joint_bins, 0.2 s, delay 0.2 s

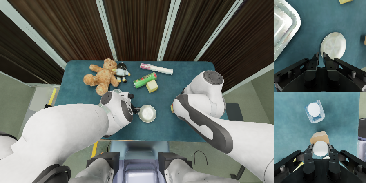R joints 6 -13 -9 -155 -4 141 54, 400 -266 176, 0 0 -100, -99 14 0, 37. L joints 7 10 -36 -152 -59 163 -16, 367 25 69, 0 -39 -92, -1 -92 39, 12. Camera 198 3 858, 38 1 -92, 0 -100 -1

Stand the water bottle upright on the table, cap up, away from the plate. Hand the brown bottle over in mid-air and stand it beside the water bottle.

128 131 128 127 129 132 127 18 127 142 126 133 123 138 136 36
